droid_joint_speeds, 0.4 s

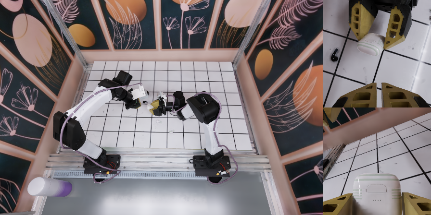R joints 30 121 46 62 -60 9, 305 34 82, 0 99 -12, 94 -5 -35, 45. L joints -27 89 75 -56 21 42, 280 97 165, 12 -46 -88, -96 -29 2, 0. Camera -186 -53 947, 49 2 -87, 1 -100 -2

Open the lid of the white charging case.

[0.10, 0.19, 0.25, 0.10, -0.17, -0.10, 0.67, 0.00, 0.00, 0.00, 0.00, 0.00, 0.00, 1.00]
